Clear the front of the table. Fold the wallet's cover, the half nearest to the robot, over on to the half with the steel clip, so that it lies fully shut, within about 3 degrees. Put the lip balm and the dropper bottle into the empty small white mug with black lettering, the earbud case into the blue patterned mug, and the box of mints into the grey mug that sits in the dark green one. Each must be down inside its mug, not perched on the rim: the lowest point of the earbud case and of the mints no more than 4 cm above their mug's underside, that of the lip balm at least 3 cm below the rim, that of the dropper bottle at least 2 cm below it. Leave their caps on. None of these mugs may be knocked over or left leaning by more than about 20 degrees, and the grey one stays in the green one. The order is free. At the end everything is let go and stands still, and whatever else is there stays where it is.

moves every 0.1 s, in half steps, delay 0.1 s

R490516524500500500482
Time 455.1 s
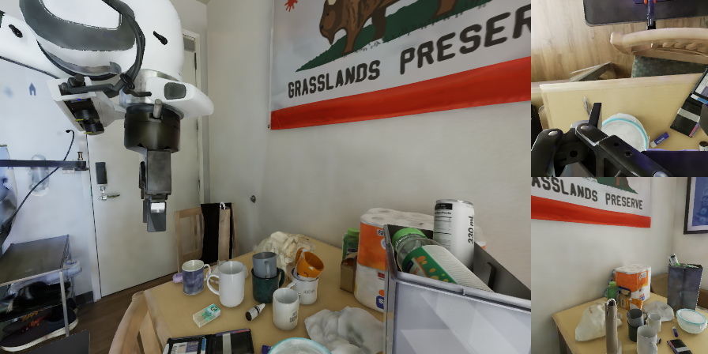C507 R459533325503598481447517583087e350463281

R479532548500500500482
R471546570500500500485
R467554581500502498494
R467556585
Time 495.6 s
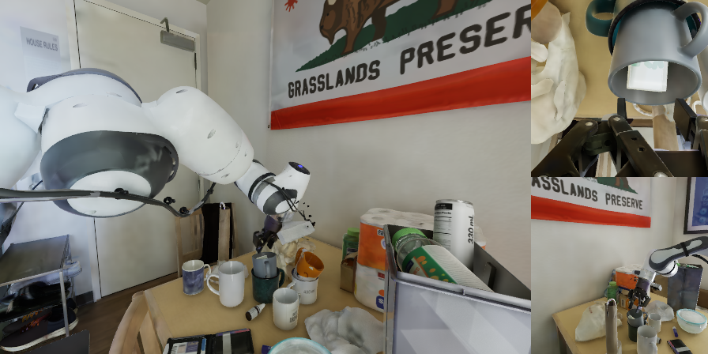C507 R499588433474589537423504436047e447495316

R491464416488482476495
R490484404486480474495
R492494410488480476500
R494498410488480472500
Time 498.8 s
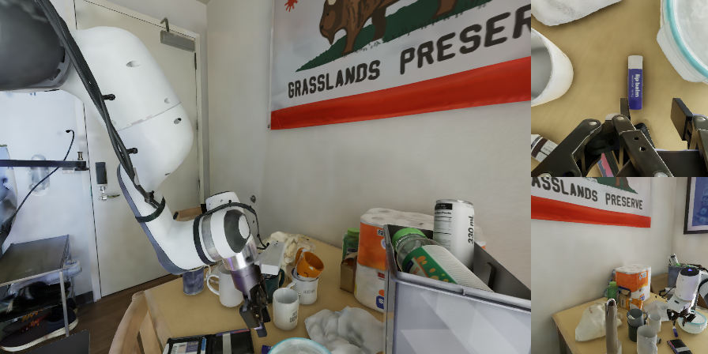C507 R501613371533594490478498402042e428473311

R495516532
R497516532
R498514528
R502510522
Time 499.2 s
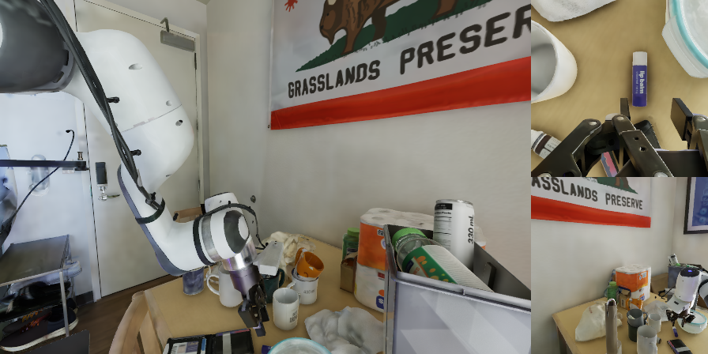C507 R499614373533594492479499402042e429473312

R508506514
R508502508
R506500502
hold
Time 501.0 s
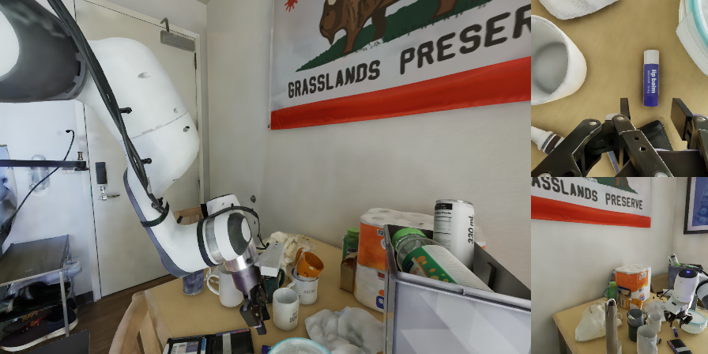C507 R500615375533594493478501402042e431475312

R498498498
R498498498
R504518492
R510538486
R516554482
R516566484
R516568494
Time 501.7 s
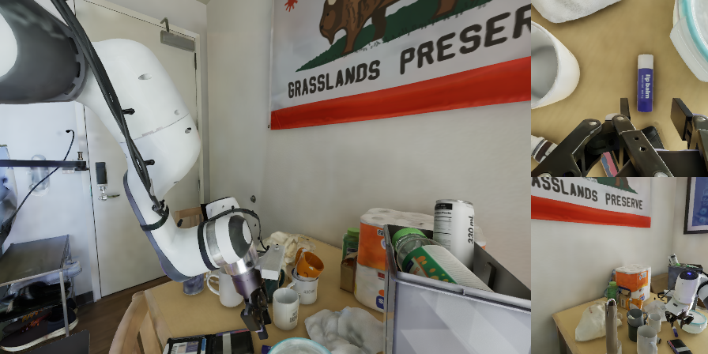C507 R501617372534594492479499402042e432476312

R516554506
R518548512
R518542516
R518540514
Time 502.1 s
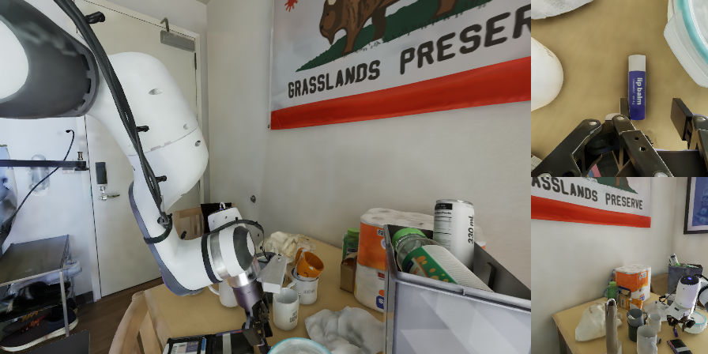C507 R502623370534594491478498402042e436479311

R516542514
R516542514
R514542514
R514540514
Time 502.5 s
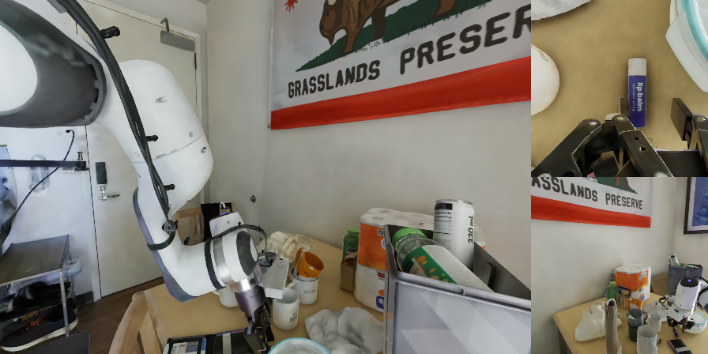C507 R504626369534594491478498402042e437481311

R512534514
R510528516
R510524516
R510522516
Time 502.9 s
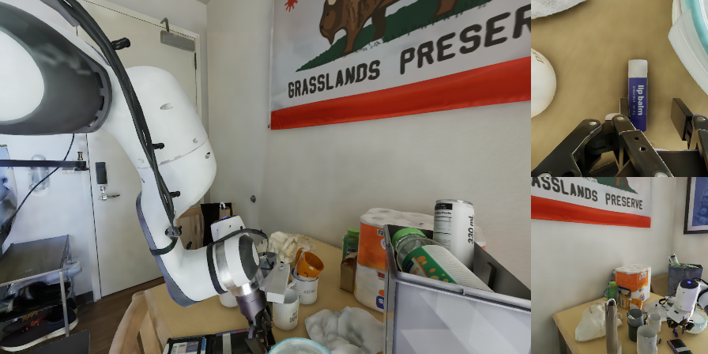C507 R504628369534594492478499402042e439483312

R508520514
R504516510
R502510506
hold
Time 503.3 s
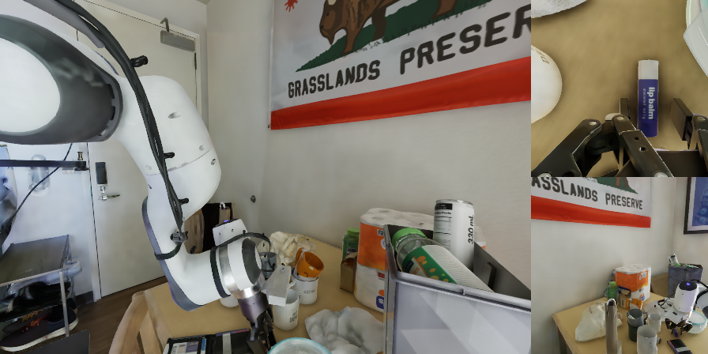C507 R505631371533594493479500402042e440484313

hold
R500494498
R500494496
R498494496
R498494496
R498496496
R498496496
R498496496
R498496496
R498496496
R498496496
R498496496
R498496496
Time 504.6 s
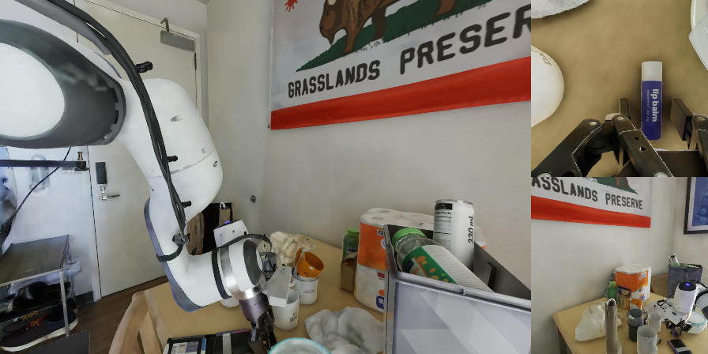C507 R505631371533594493478501402042e441485313

R496498496
R496498496
R496500496
hold
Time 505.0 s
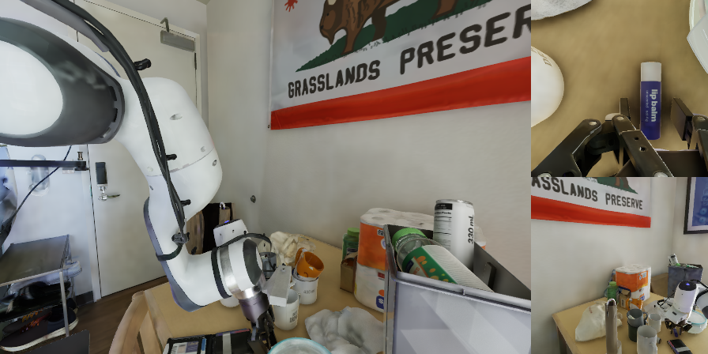C507 R505630371534594493478500402042e441485313

hold
hold
hold
hold
R500500502500500500460
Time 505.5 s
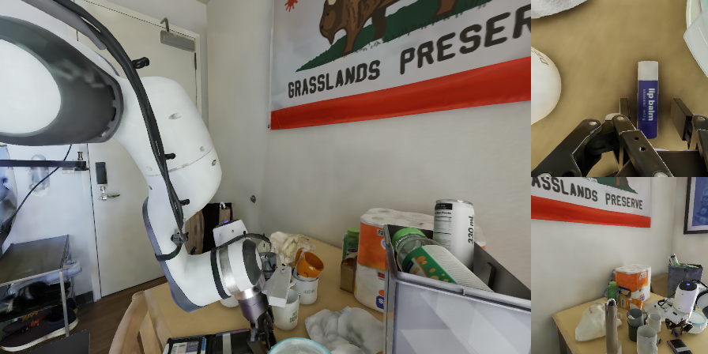C507 R505630371533594493478500402042e440484313

R500500502500500500460
R500500502500500500461
R500500502500500500470
R500500502500500500479
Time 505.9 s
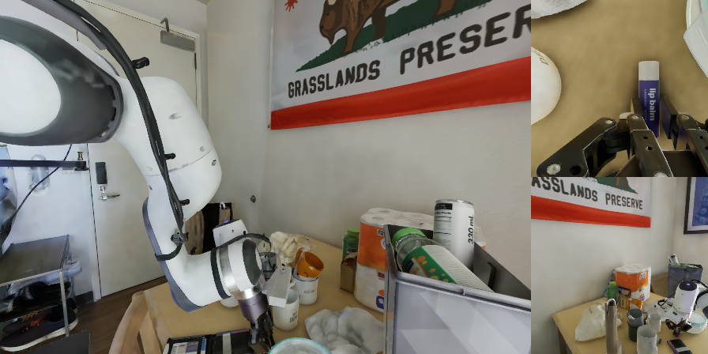C507 R505630371533594493478500402020e440484313

R500500502500500500481
R500500502500500500481
R500500502500500500481
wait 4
R500460500
R500420500
R504376506
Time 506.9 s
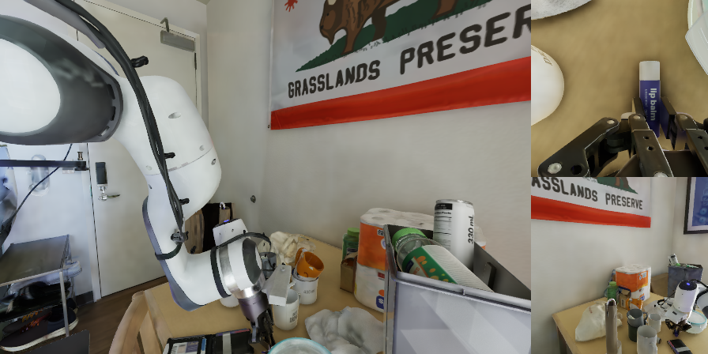C507 R505629372533594494478501402019e439483313

R504348504
R502350502498506500490
R498366498502514500490
R494404494510526500490
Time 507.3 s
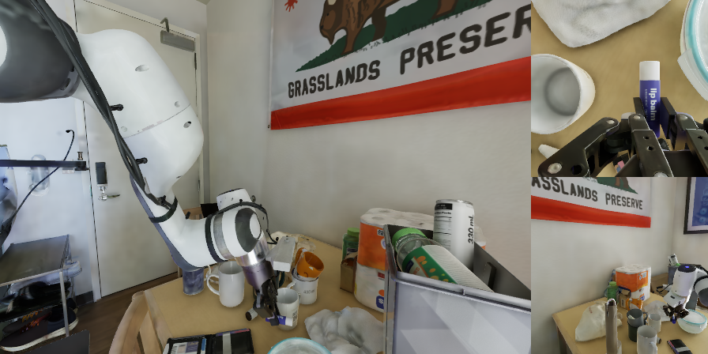C507 R508609376534594496476504403018e430474310

R492436490518534500490
R494456490522542502490
R496464496528546502490
R498464504532550503490
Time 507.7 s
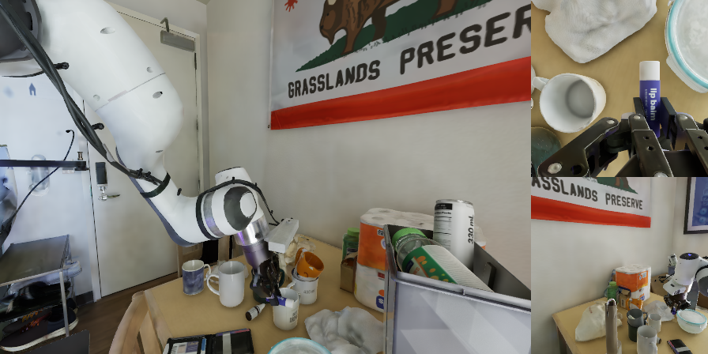C507 R508597376534594498458513410018e422468309

R500462508532550503490
R500460510532550503490
R502460510532550505490
R504468516534550505490
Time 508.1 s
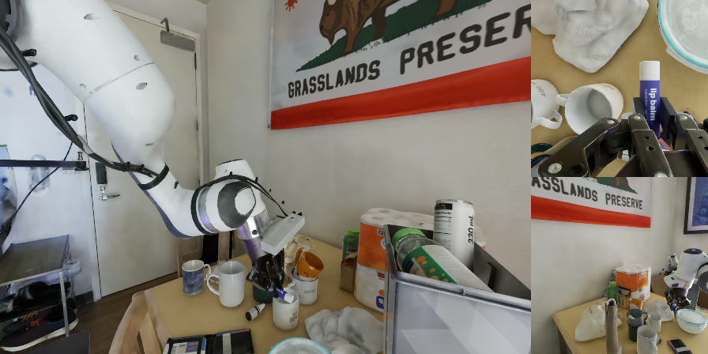C507 R508592377533594505438526426018e419466308

R508476522534550505490
R512488528532550507490
R513498532532550509490
R517504536534550509490
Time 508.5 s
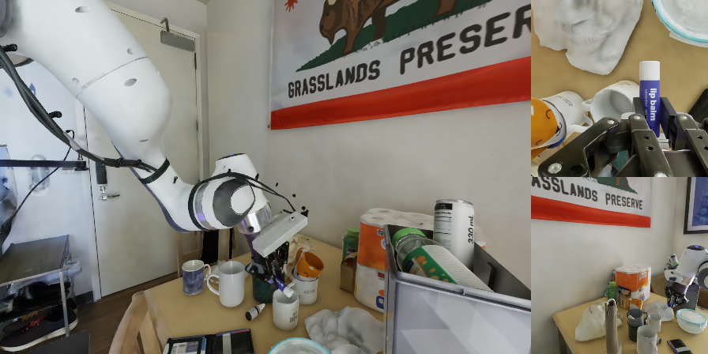C507 R509589380533594511422534448018e417465308

R521510540534550511490
R523516544534550513490
R527520548536550513490
R531520551536548515490
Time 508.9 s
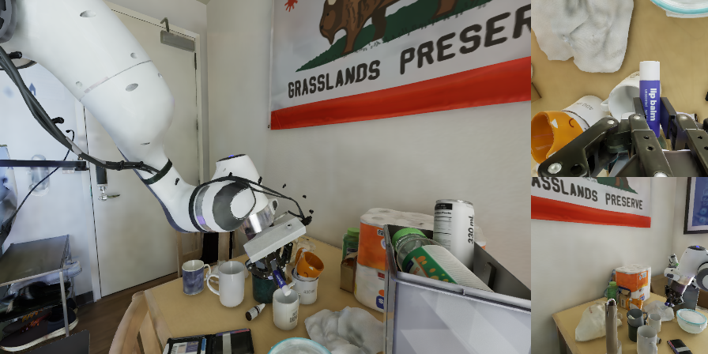C507 R510589384533593516412537470018e419466308

R533522553536548515490
R535522551534548517490e544530521
R535522551534548517490e544532523
R533522553534548517490
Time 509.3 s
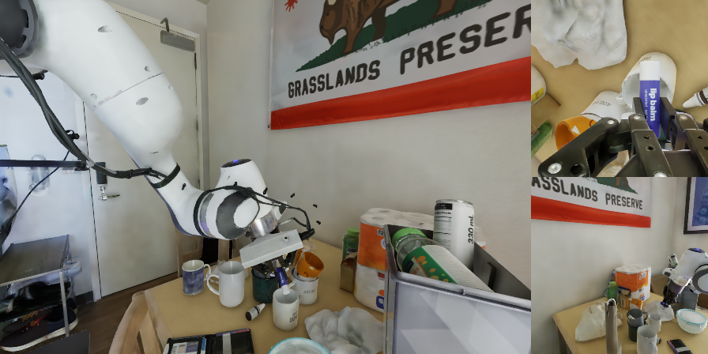C507 R513591389532592525405533502018e423469310

R533522553532548519490
R533522549532548519490
R535524549532548521490
R531522539524534514490
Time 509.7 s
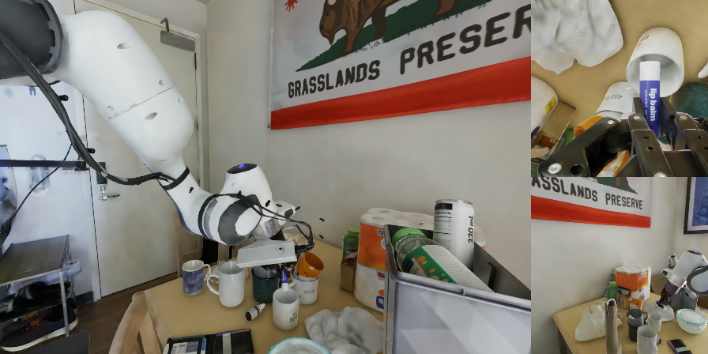C507 R515592395531590531407522528018e426471312

R529522537522530514490
R529520535520530514490
R529520533520528514490
R526518528516522510490
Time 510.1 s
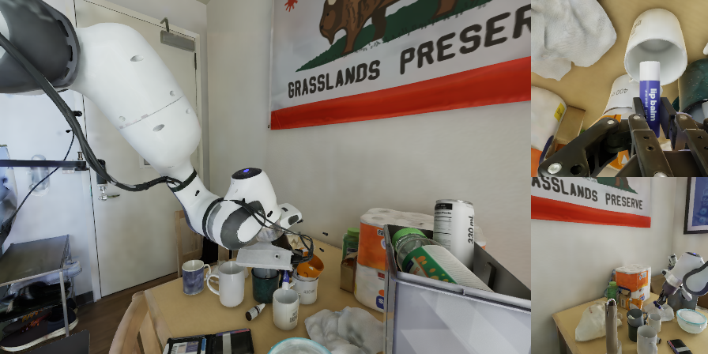C507 R517593398530589535410514542018e429473312

R524518528516520510490
R522518528516520510490
R523518530516522512490
R521518532518524512490
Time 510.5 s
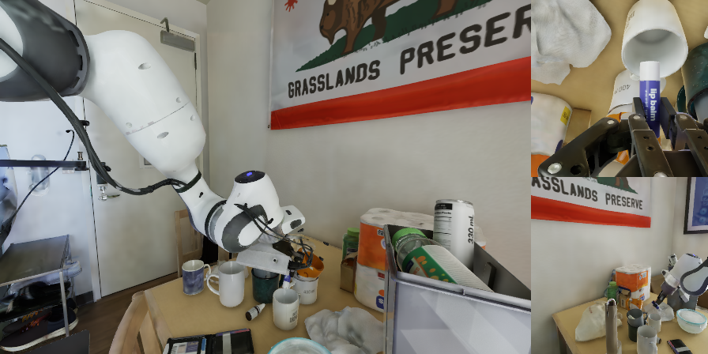C507 R518594400530588538415507552018e431475313

R520516528514518510490
R518516524510510506490
R516514518506506504490
R514514516504504504490
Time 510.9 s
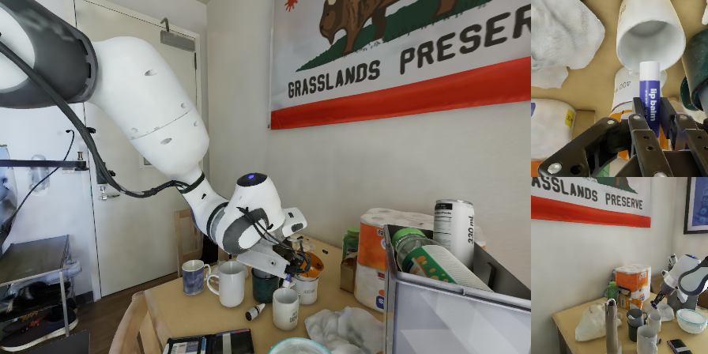C507 R519594402530587540418502558018e432476313

R514512516504504504490
R514512514
R512512512
R508512508
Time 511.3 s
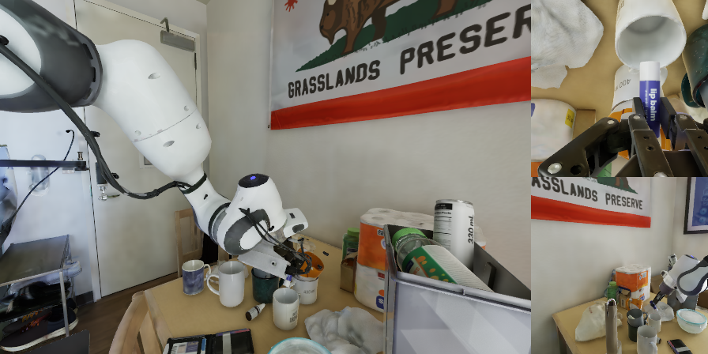C507 R520595403530586541419500559018e433477314

R506508502
R504504498
R502498496
R498496496
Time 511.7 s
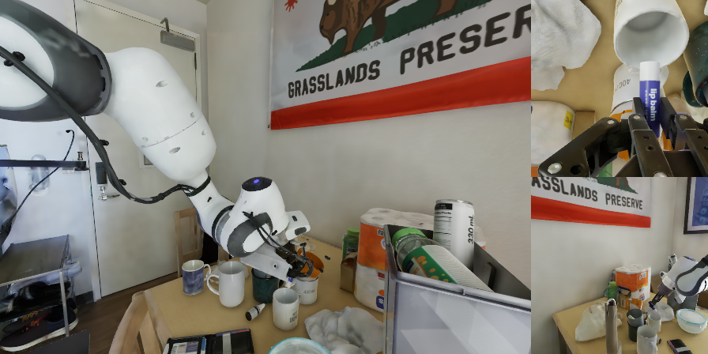C507 R521596404529586541420499559018e435479314

R496496496
R496498496
R496498496
R496498494
R496496494
R496496494
R496496496
R496498496
R496498496
R496498496
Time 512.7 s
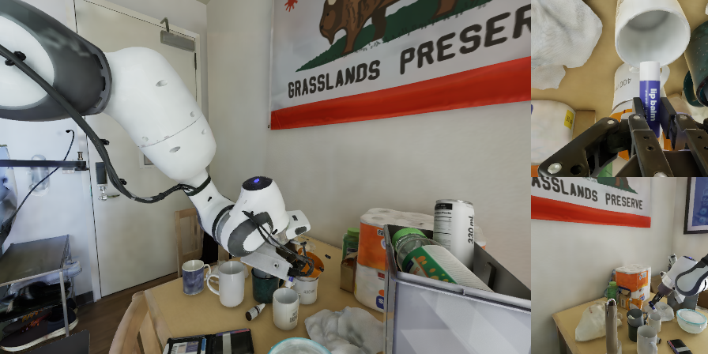C507 R521596404529586541419500559018e434478314

R496500496
R496500496
R496502498
hold
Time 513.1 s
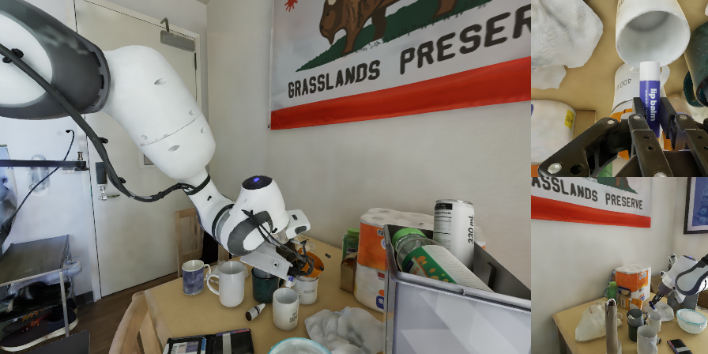C507 R521596404529587540419500559018e434478314

hold
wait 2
R498516502
R494532502
R492546502
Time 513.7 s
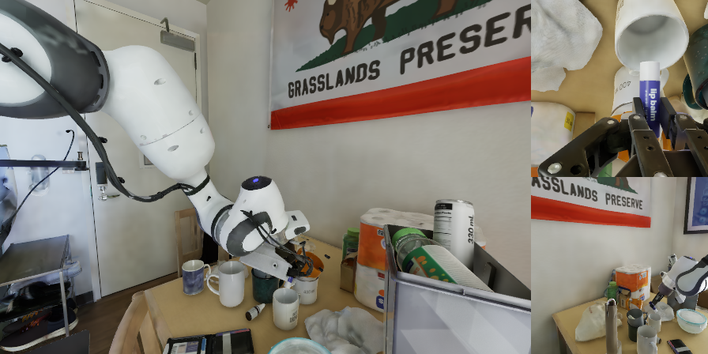C507 R520597403529587539419500559018e434478315

R492556506
R496562506
R498566508
R502552510
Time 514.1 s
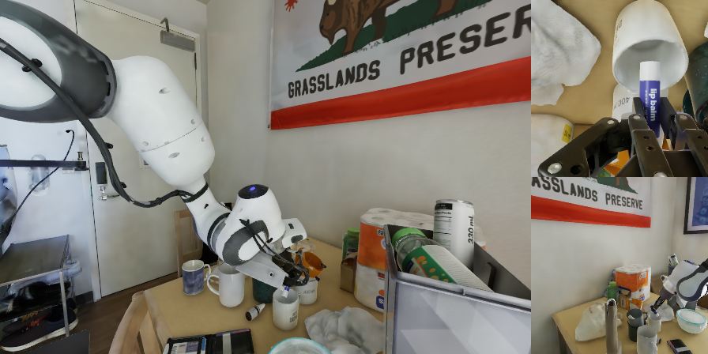C507 R518604401529588538419501559018e435480317

R502548510
R502544510
R502544510
R502536512
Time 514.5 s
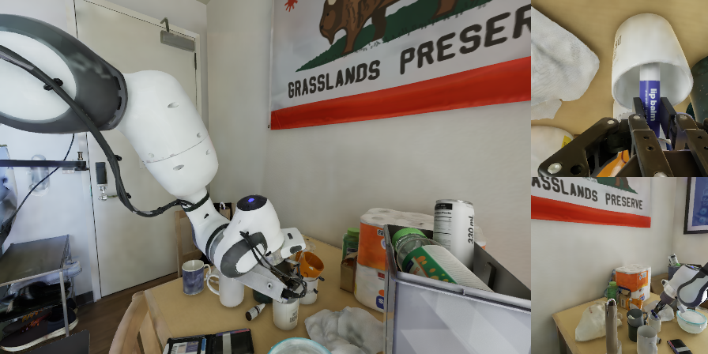C507 R517609400529588538420500560018e437482318

R502534514
R502532514
R502532512
R500532512
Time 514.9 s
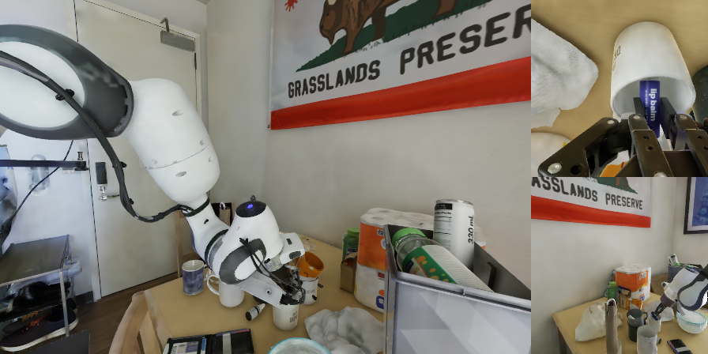C507 R517612400529588539420500560018e438484319

R500534512
R500532512
R500526512
R502522514
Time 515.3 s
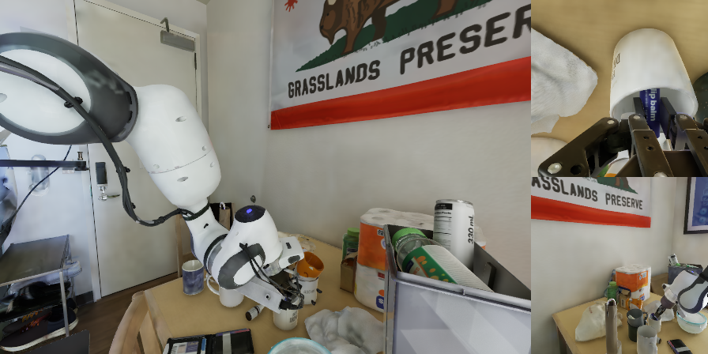C507 R517614400529588539420500560018e439485319

R502518514
R502516514
R502516514
R502516514
R504514512
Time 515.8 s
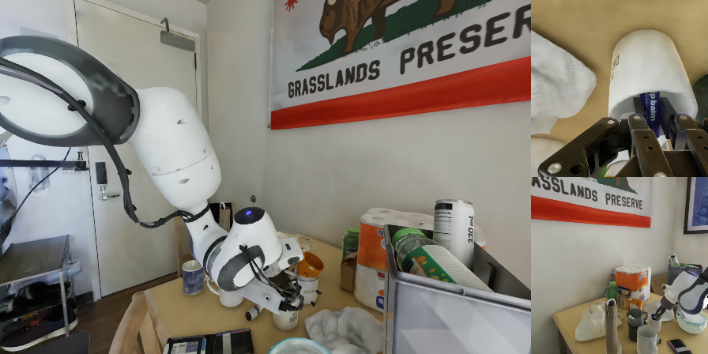C507 R516615400529587539419500559018e440486320

R504510510
R508504508
R510498506
R508496504
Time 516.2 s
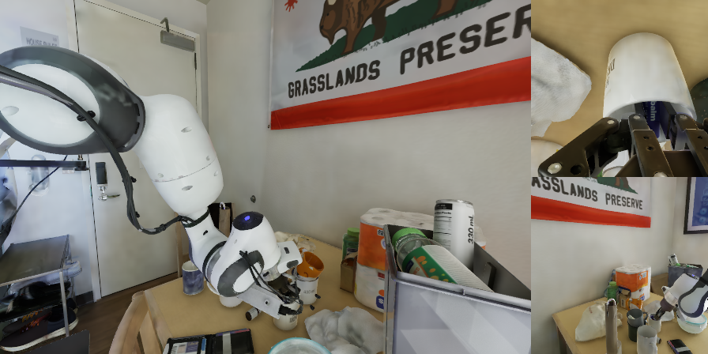C507 R516617401529587540419500559018e441487320

R504496502
hold
hold
hold
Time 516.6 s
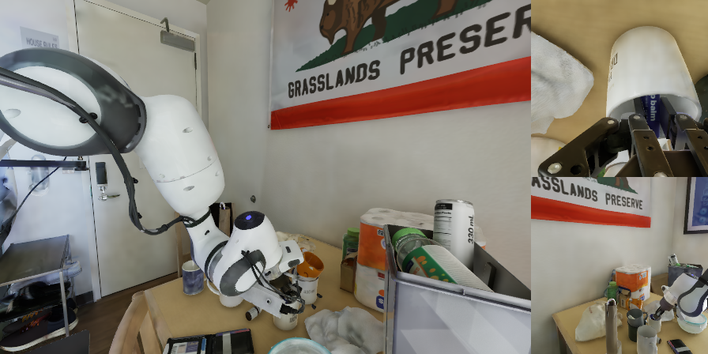C507 R517616402530586541419500559018e441487320

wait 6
R498500498498500500514
R498500498500500500508
R498500498500500500508
hold
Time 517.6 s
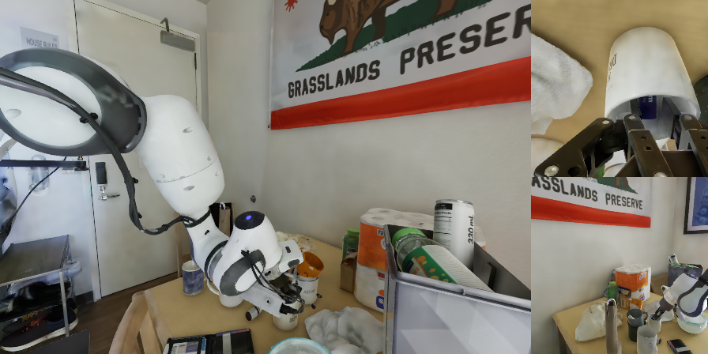C507 R517616402529587541419500559028e441487320

hold
hold
hold
hold
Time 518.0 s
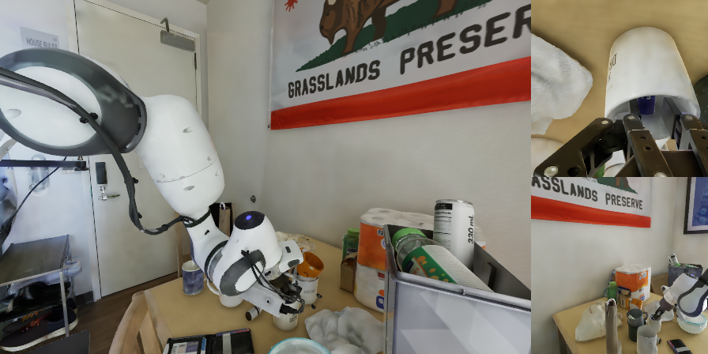C507 R517616402529587541419500559026e441487320

hold
hold
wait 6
R500458500
R500418500
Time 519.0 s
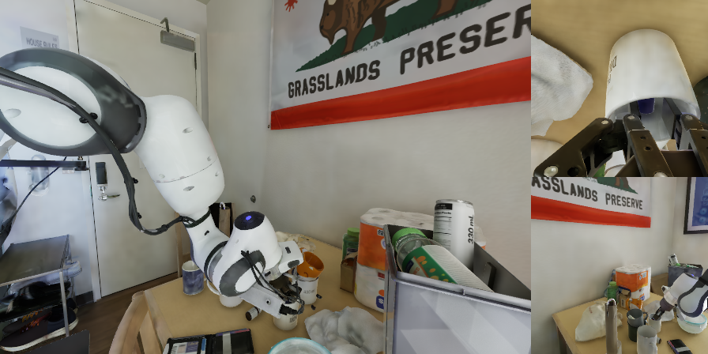C507 R517616401529587540419500559026e440486319

R474412486
R445420467498502502500
R421442453496504502500
R405462446496506502524
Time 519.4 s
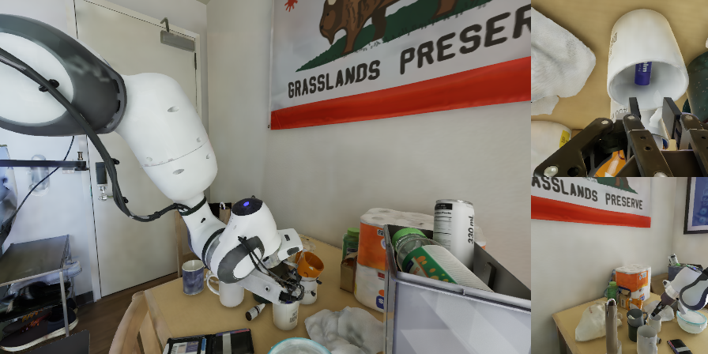C507 R514606400530586541420500560026e436480316

R401468446498508502524
R405470448500508500521
R407474446500508500513
R407476446500508498500
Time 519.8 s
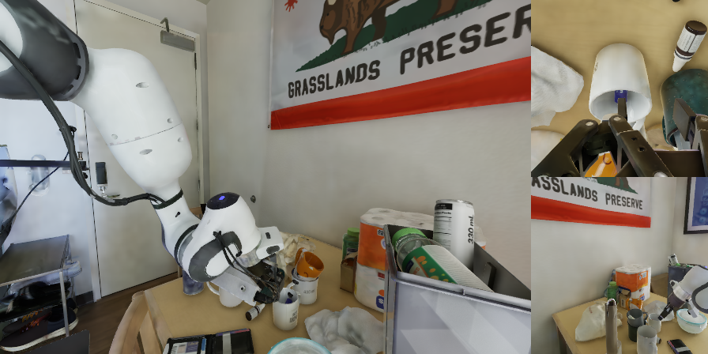C507 R501604393530587539421499562050e427473314

R411478448500508498500
R426498485500510498500
R444512515500510498500
R465514533500508496500
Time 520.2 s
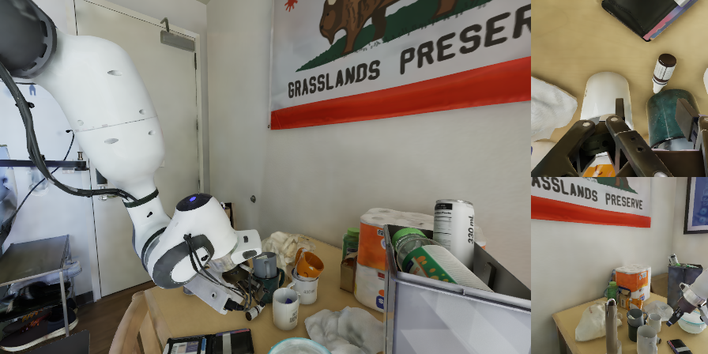C507 R490605388531587538424499564050e421468315

R483520542500504496500
R499524536
R509530530500502496500
R516532528
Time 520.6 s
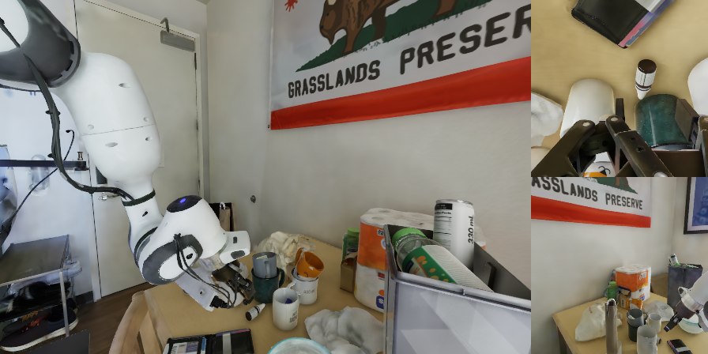C507 R485608392532587537426499567050e419469323

R519532530
R521528530
R521526530500500494500
R522524528
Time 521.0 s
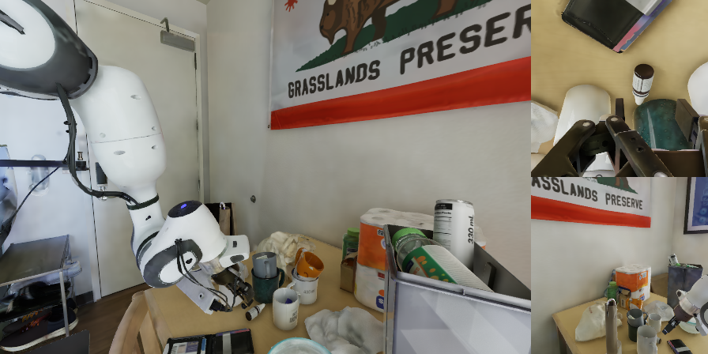C507 R485611394532588536427499568050e420471326

R517522530
R518520528
R518516522
R518512518
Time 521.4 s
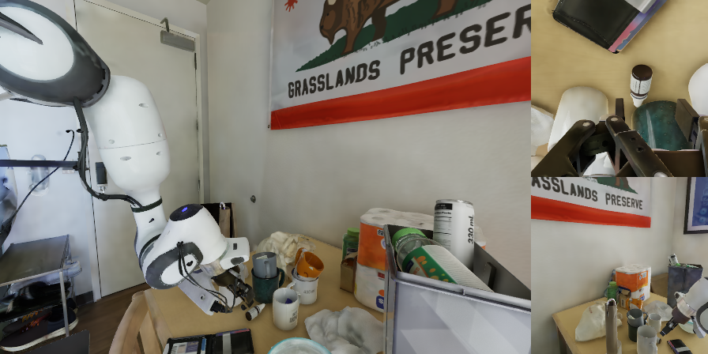C507 R485613396533587536427499569050e421473329

R518508514
R518506514
R516506514
R516506514
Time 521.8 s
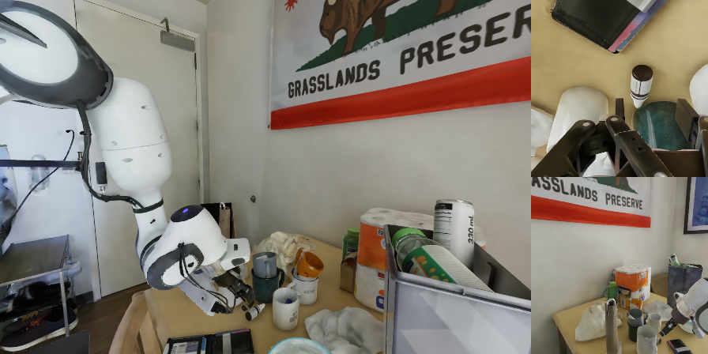C507 R486613397533587536427499569050e422474330

R512506514
R508506510
R506504504
hold
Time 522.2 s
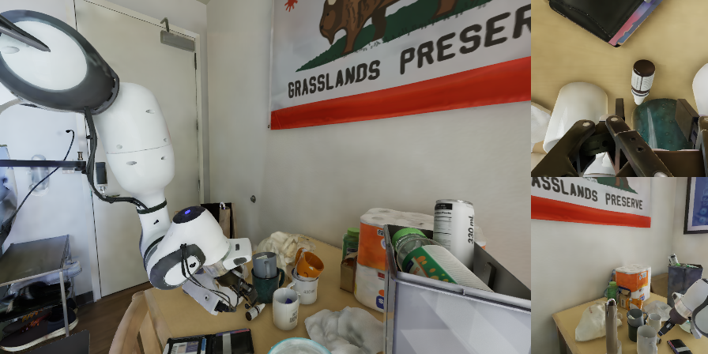C507 R487614398534587536427501568050e423475331

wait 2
R498496498
R498496498
R498496498
R498496498
R498496498
R498496498
R498496498
R498496498
R498498498
R498498498
R498498498
R498498498
R498498498
hold
R496498498
R496500498
R496500498
